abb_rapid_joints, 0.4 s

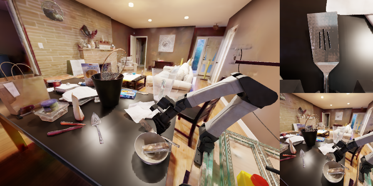R joints 10 71 32 -22 -2 12, 237 58 22, 48 12 -87, 0 -99 -13, 28. Camera 84 504 486, 54 -74 -40, -80 -60 4
MoveAbsJ [10.2,70.6,32.1,-22.1,-1.8,12.4], vmax, fine, tool0;
g_MoveTo 27.9;

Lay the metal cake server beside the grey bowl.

MoveAbsJ [10.5,66.1,42.8,-38.6,-0.4,14.1], vmax, fine, tool0;
g_MoveTo 27.6;
